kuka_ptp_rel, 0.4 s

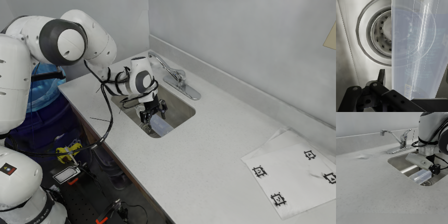R joints 25 38 -13 -111 -16 143 121, 590 86 -108, -1 -30 -95, 100 -5 0, 88. Camera 103 -477 676, 51 51 -69, 71 -71 0

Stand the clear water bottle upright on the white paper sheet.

PTP_REL {A1 -0.35, A2 1.58, A3 0.02, A4 0.17, A5 -0.02, A6 1.34, A7 0.23}
